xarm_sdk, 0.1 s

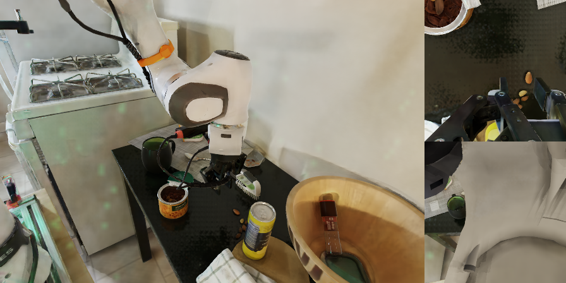R 462 -131 104, 2 1 -100, 100 -7 2, 36. Camera 124 -424 537, 59 60 -54, 73 -68 5
arm.set_servo_cartesian([461.7, -130.6, 103.7, 178.6, -0.4, 85.8])
arm.set_gripper_position(349)

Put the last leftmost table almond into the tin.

arm.set_servo_cartesian([487.2, -153.0, 72.7, 180.3, -0.5, 86.6])
arm.set_gripper_position(345)
